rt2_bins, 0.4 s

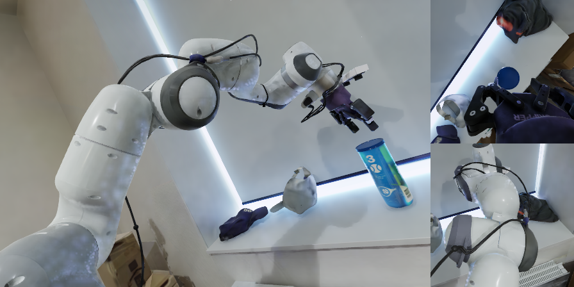R 788 -184 255, 19 -16 -97, -63 -77 0, 87. Camera 35 -463 410, 60 80 3, 72 -52 -45

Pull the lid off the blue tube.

0 128 129 128 127 129 128 1
